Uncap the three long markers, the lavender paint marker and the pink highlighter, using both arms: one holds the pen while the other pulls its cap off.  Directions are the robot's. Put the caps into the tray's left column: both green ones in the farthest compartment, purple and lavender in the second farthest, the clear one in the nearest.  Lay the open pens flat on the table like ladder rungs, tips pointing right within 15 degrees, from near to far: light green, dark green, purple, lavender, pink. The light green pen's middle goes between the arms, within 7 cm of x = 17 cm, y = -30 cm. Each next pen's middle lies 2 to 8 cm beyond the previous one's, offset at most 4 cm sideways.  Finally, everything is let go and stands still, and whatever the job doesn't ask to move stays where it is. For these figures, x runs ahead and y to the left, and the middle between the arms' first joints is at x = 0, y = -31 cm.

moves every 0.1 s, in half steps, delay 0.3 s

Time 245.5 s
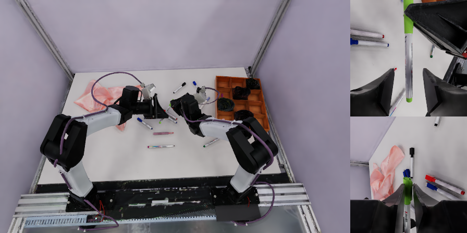C558 R499683389473537589559579485013 L490687371581547534558431456042

L496488506504498498473
L498490504504498498473
L498488504504498498482
L496490504504498498491
L496490504504498498491
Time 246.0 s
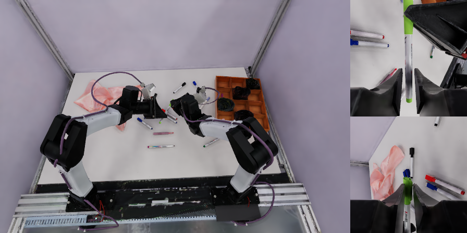C558 R499683389473537589559579485013 L490687371582547534558431456010

L498490504504498498491
R511488513504508502490 L496502490496500500491
R523476523510514502490 L495514478490504502491
R521476523510514502490 L495514476490504504491
R525468527512516505490 L494522466484506503491
R532462534514520505490 L492528458480508505491
R536458536516522505490 L492532452478508505491
R540454540518524505490 L490536447474508505491
R544450542520526505490 L491540443472510507491
R548446546520528507490 L491542440470510507491
R552444548522530507490 L491546436468512506491
R552444548522530507490 L489546435468512506491
R556440551524532507490 L489548429466512508491
R560436553524534507490 L489552425464512508491
R560436553524534507490 L489552425464512508491
R560436553524534507490 L487552425464512508491
R560436553524534507490 L487552427464512508491
R536440538522524507490 L489546443470508509491
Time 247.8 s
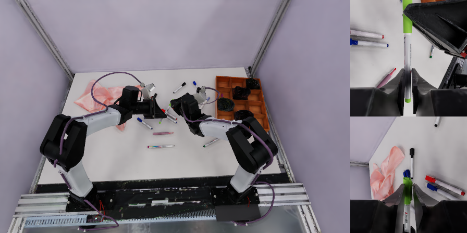C558 R499683389474536589559579485013 L490687370582547534558431457010

R515452521516512507490 L492536456476506507491
R510468510512508505490 L496526464482506505491
R508478506508506504490 L495522470484506503491
R504484504506504502490 L497516478488504501491
R502490500 L499508488494502500491
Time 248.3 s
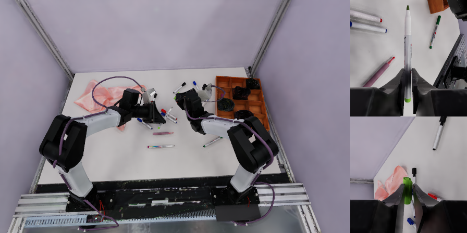C558 R506677396486528595556581484013 L488692364581552526558428463010

R500494498 L500506496
R500496498 L502502500
R498498498 L502498504
R498498498 L502500504
R498498496 L502498506
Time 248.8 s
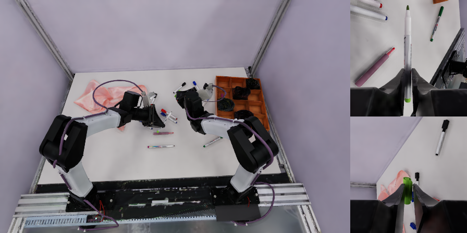C558 R507675396488526596555582485013 L488694361581554521558426466010

L502498506
L502500504
L502498504
L502500504
R500506498 L502500504
R500506498 L500500504
R498506498
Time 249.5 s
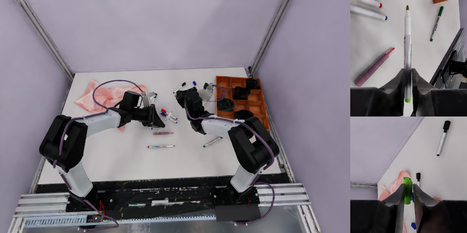C558 R507674396488525596554583485013 L488694361581554521558426466010

R498506498
R498506498
R500506498
R521510515494496494490 L499506482508512506491
R543516530491494488490 L496510464517522513491
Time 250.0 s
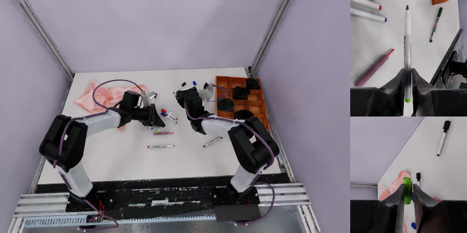C558 R507674396488525596555583485013 L488693361582554522558426465010

R564520545489490479490 L494512454523528515491
R573518556489488475490 L493512446523532517491
R567522555487484471490 L490502447525530517491
R540528538487482475490 L490492463523522513491
R538544538485482475490 L488494463523522513491
R542552538481480473490 L486498463523522513491
R556554549481480471490 L486502459523524515491
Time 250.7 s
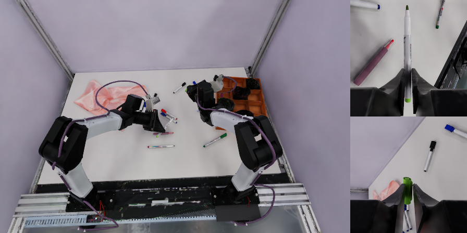C558 R522673406490530595562576483013 L488696354581557515556435448010

R550542542485484475490 L488500465519520515491
R550540540485484475490 L488500463519522515491
R548544540483482473490 L486500463521522515491
R558544549483482471490 L484502457523524515491
R550544540485484477490 L486500463519520513491
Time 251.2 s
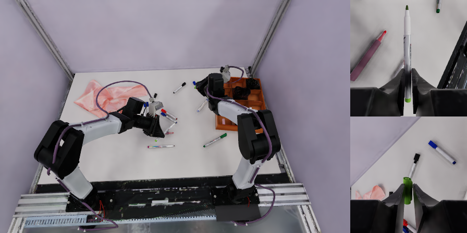C558 R532677413488537592571568482013 L488697348579560511552443436010

R556548537483486477490 L486500463521522515491
R554548537483484475490 L484502463523524515491
R560546547483482473490 L484506457523526517491
R570548551483482471490 L482506449525528519491
R574552550481482471490 L482506449527530519491
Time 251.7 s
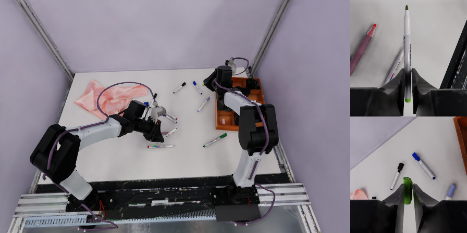C558 R543680421488545589580557482013 L488698342577563508546454424010

R560552539481482475490 L480506455525528519491
R558552537479482475490 L478508453527530519491
R560554537479482475490 L478510451529532521491
R547548530483484479490 L478510457525526519491
R555554531481484479490 L478510457527530519491
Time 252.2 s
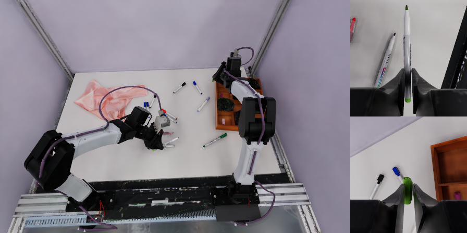C558 R556682432489551585589544485013 L487699334573568504535468412010

R557562529479484477490 L476514461531530521491
R551572532479484479490 L472528459531532521491
R543588524477486483490 L472538459529530521491
R526604505473488489490 L469548473525526519491
R510610496474490493490 L473554487525522515491
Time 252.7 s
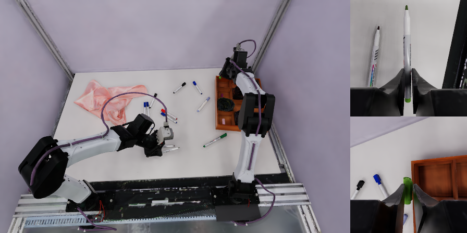C558 R568685442491558581595530489013 L486702324567575502518487403010

R500606494476492495490 L482544501522516509491
R500602496478492497490 L492540508516510505491
R500592502482494497490 L497524512512506503491
R500588502484494497490 L499516512508504502491
R498570498486496497490 L498506508506502502491
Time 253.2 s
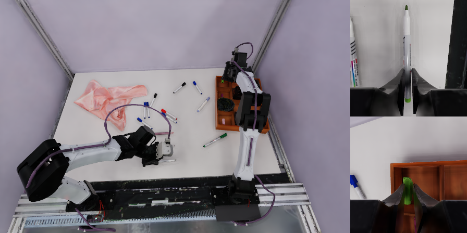C558 R571699443492567574596524489013 L482710319561580501507496400010

R498550498490496498490 L498504506506502502491
R500532498494496498490 L496504504
R502524500 L494506504
R502522500496498500514 L494506502502502504518
R500522500496498500514 L494506500502500504518
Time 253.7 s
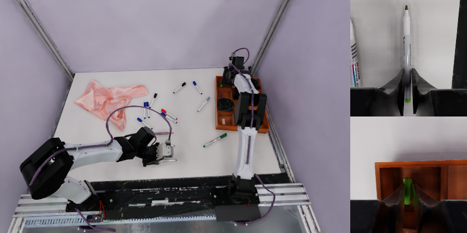C558 R571708443491572569597522489013 L483712320561579503506499400010

R498522500496498500513 L494504498500500502516
R498524496 L496502498
R498518496 L498502496
R500508498
R498508498
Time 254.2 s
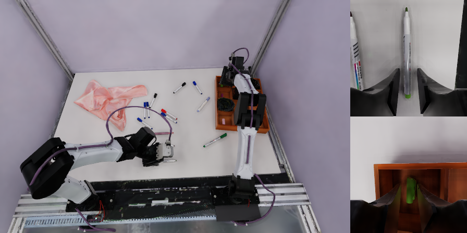C558 R571710444491572568597522489026 L482713321560580504505501400027

R498480498504500500500 L502482500502500496500
R498452500508500500500 L506464504506500492500
R500416502514500499500 L510438508513500485500
R500378504522500499500 L514414511517500479500
R500344506528500497500 L514406511519500477500
R500352506526500497500 L510434506513500485500
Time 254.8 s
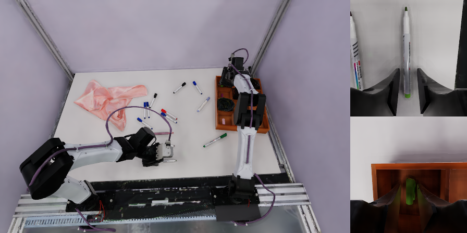C558 R571710444491572568597521490026 L482711321561579505505502400027

R500344508528500497500 L508442504511500486500
R502374504524500499500 L504464502506500492500
R502392502520500499500 L504470502504500494500
R500398502518500499500 L504476502504500494500
R498396502520500499500 L504482502
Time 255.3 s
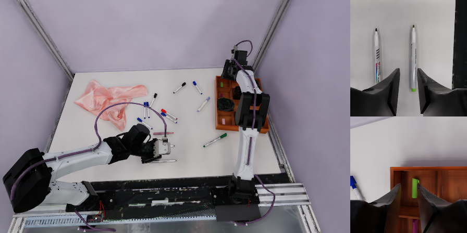C558 R572694445492566575597521492026 L484700323569571512506511401027

R498392502520500499500 L504484502
R500386500522500499500 L504484502
R498388494522502499500 L504484502
R497390486520504499500 L504486502
R492408458516510499500 L504490502
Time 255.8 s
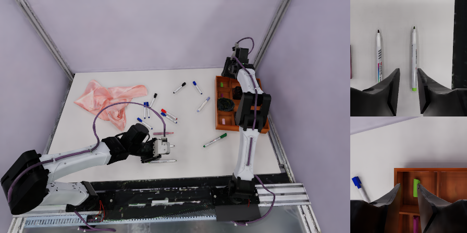C558 R572690445492564577597521492026 L484698323570570513506512401027

R491430432512520501500 L504492502
R493446436510520500500 L504494502
R489446437514524501500 L504494502
R487442443516528501500 L504494502
R489452443514526501500 L502496500
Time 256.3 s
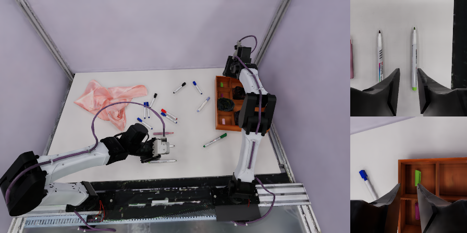C558 R571685437494564577597521490026 L484697323570570513506513401027

R491452438514528501500
R493450436516530501500
R495458438514530501500
R493458432514532503500
R493458432514534503500
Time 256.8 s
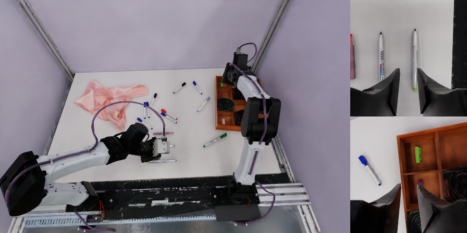C558 R568684424502566576596520480026 L485697323571569513506513401027

R495466430512532503500
R496468424510534500500
R496472422510534500500
R498478424508534500500
R496482418508534502500
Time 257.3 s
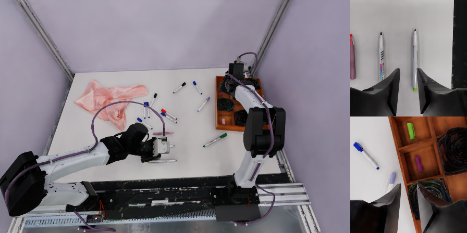C558 R565684409512567574592520467026 L485696323571569513506513401027

R498486414506536502500
R500492414504534502500
R500496408502536500500
R503498404502536500500
R504502406500536500500
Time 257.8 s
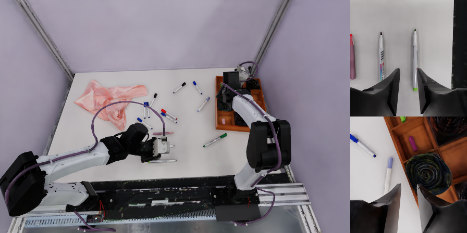C558 R561683395521566572587521455026 L485696323571569513506513401027

R505504402498536500500
R507504400498538500500
R509510404498536498500
R509514396496538498500
R511514394496538498500
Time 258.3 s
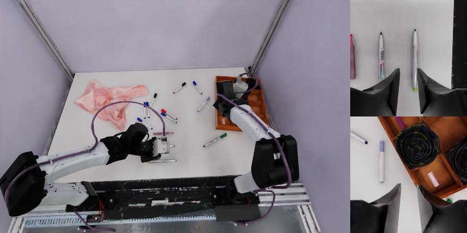C558 R558682380530568567579522442026 L485696323571569513506513401027

R513514402496536496500
R515522399496538496500
R519530403496542496500
R522530421496536494500
R527538435496534492500
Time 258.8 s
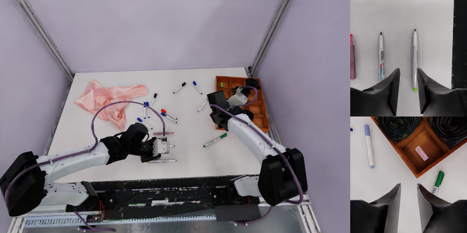C558 R554684366536571561571522433026 L485696323571569513506513401027

R530540449498532492500
R528546455498530492500
R526544461498526490500
R525540471500522490500
R527532477501518488500
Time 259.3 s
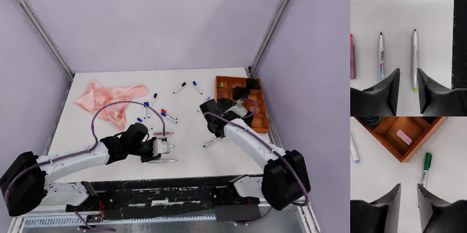C558 R553689355543574552559521422026 L485696323571569513506513401027

R527528481501516488500
R525524485503514488500
R525524485503512488500
R525524485503512488500
R523522489503510488500
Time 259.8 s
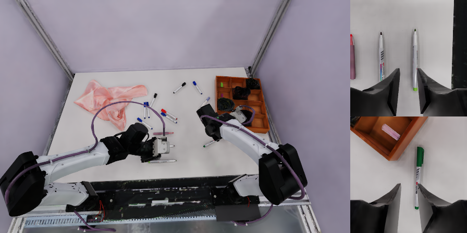C558 R553696353547575546552519417026 L485696323571569513506513401027

R522516491505510488500
R522510491505508488500
R523504489505506488500
R523502489505506488500
R523504489505506488500
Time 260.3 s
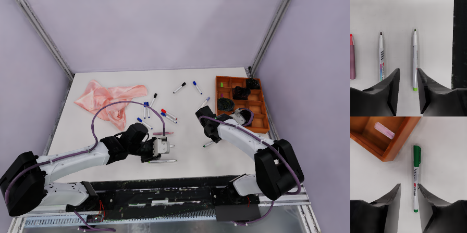C558 R553699352548576544549518415026 L485696323571569513506513401027

R523504489505506488500
R521502489502504490500
R514496495504502492500
R508494498
R504494500
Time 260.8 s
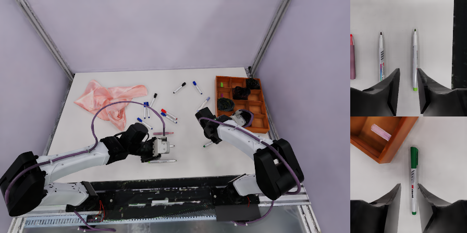C558 R555700351551574543548517414026 L485696323571569513506513401027

R502494500
hold
hold
hold
hold
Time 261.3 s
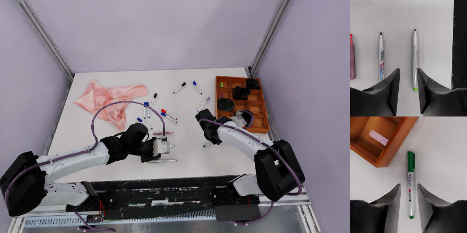C558 R556699351554572545548517414026 L485696323571569513506513401027

hold
R511508519498500496500
R522512537498500492500
R532518554499500486500
R537520562499500482500
R526508551501498486500
R512496539504496492500
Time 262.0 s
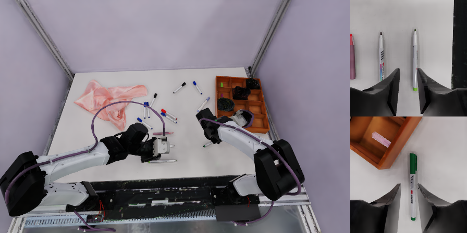C558 R557700353554571545548517414026 L485696323571569513506513401027

R505510522496496492500
R505532512486498489500
R508542504482498489500
R506540502482500491500
R504524506490500494500
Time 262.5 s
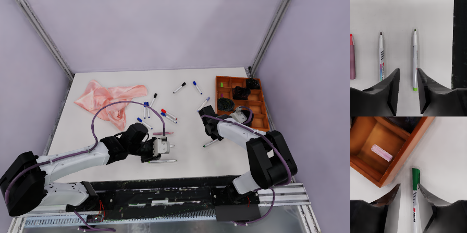C558 R561704357559568543550512414026 L485696323571569513506513401027

R504518506492500496500
R504516506492500496500
R504514506494500496500
R504512508494500496500
R504510508494500496500
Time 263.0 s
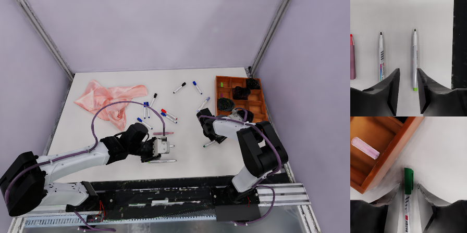C558 R562712355562570536550500414026 L485696323571569513506513401027

R502512506494500498500
R502512504492500500500
R500514502492500500500
R500512500492500500500
R500514500492500502500
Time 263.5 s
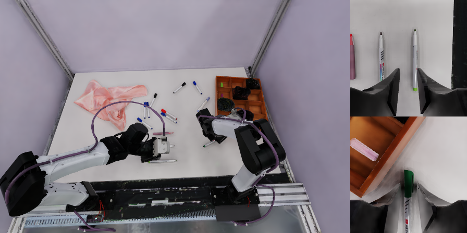C558 R563712356564568536550498414026 L485696323571569513506513401027

R498514500492500502500
R498514500492500502500
R498514498492500502500
R498514496492500504474 L493494522488494495518
R498514496492500504474 L486486541476488489518
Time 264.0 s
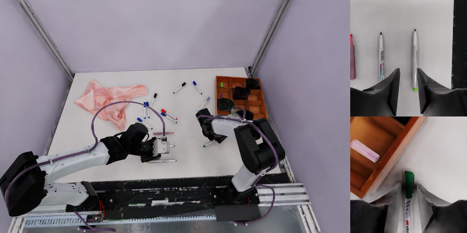C558 R563712356565567536550498413026 L485696323571569513506513401027

R496494498500500506483 L481480561465480484514
R492474498508500510488 L482472577459476480500
R488448499519498515488 L487468573455478476500
R486424503531496519488 L487468567451480476500
R490400504543496520490 L487468561451480476500
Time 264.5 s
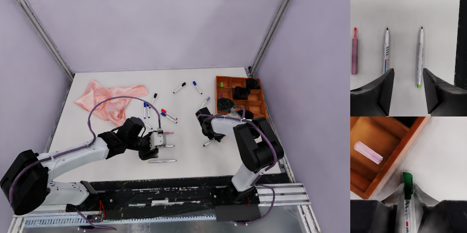C558 R563712358564567536550499413014 L481695330573567512515501401044

R490392504547494520490 L487468559451480476500
R492422500535496514490 L492476540461486480500
R484428505535494514490 L490478542459486480500
R478434509537494514490 L488476547457484478500
R453440520537490514490 L483472559455482478500
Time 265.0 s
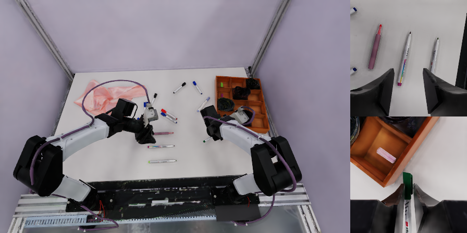C558 R562699358556566549550520416014 L478690343580560508527477406044

R428442533537486514490 L479474561455480478500
R422454540531486511490 L486476547461484480500
R418462548529490511490 L488478539463486482500
R415456556533492512490 L488478539463486482500
R407448564537492514490 L486476545463484482500
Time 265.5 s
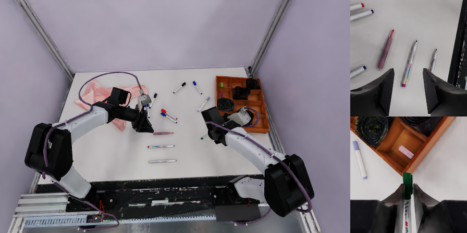C558 R556691359548562562554535423014 L475687354585552506533454417044

R429448553535496512490 L486482535471488485500
R431446555535498514490 L486484533471488487500
R427444555535498514490 L488484535469488485500
R409444562537494514490 L486482547467486482500
R428446551533496512490 L486486539473488487500
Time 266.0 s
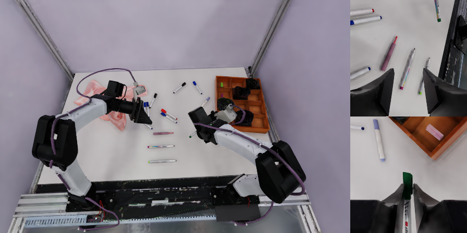C558 R541692364539560570560541431014 L473683361589545505536438430044

R428444551533498514490 L494490534473488487500
R425442553535498514490 L503490528475490487500
R407440560537494516490 L510490535475488485500
R424444548533496516490 L506494536482490489500
R426442547531496513490 L514496533490494492500
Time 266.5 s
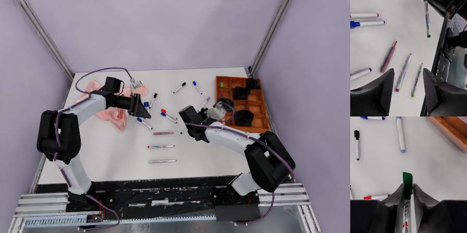C558 R530691370533555577562548438014 L472682367591540506536427442044

R428438547531496513490 L523498529496496494500
R422438548531494513490 L529500527500498494500
R426442543529494511490 L529504525
R446444532527496511490 L525504521
R453442530526498511490 L515504521
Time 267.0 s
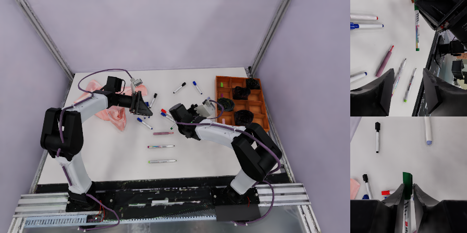C558 R515690378526549583563557447014 L474682370593537507536420452044

R459442526526500511490 L507502520
R459444526524500509490 L503502520
R461446522522500509490 L503502518
R463446520522500509490 L503502518
R465446520520500511490 L501502516
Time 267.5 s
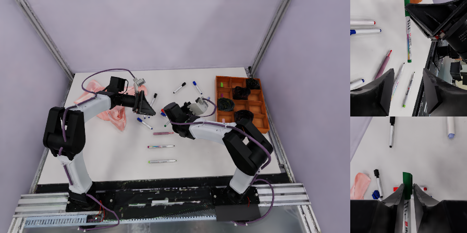C558 R508689381522545587564561453014 L477682371593536506534419452044

R467446518520500509490 L502502510
R467448518520500509490 L500500504
R471450515520500509490
R475450513518502509490
R481450511518502509490
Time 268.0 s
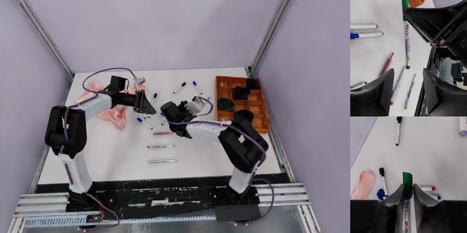C558 R505689383520543588564562455014 L477682373593536507534420452044

R484450509516502509490
R484450509516502509490
R486452507516504509490
R486454507514502509490
R490462506512502507490
